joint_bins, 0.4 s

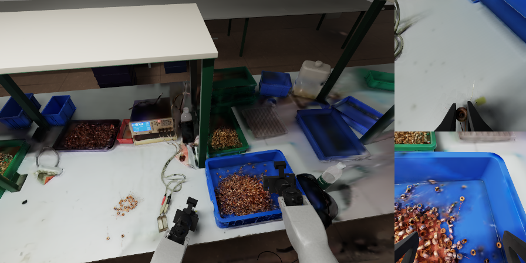R joints 5 -8 0 84 0 -28 0, 597 -299 155, 78 -8 -62, 1 -99 14, 89. L joints -10 6 -17 -75 -4 16 2, 485 93 31, 71 -22 -67, -36 -93 -9, 11. Torso joints -80. Base. Camera 158 61 975, 66 0 -75, 0 -100 0

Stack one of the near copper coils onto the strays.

128 128 128 128 128 128 128 252 128 128 128 128 128 128 128 96 128 128 128 128
